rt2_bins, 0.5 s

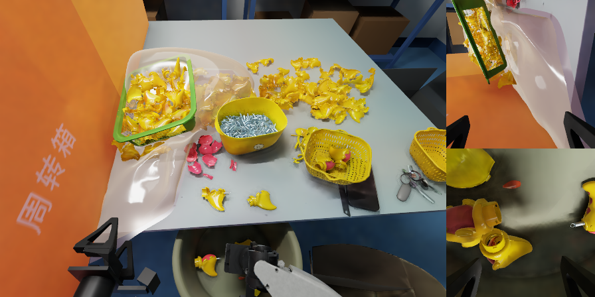R 435 -44 -121, 20 8 -98, 8 99 9, 73. L 456 240 80, 95 -2 -32, -32 -1 -95, 89. Camera 360 26 537, 58 -2 -82, -1 -100 1

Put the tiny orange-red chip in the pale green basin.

0 133 125 126 103 124 196 46 128 128 128 128 128 128 0
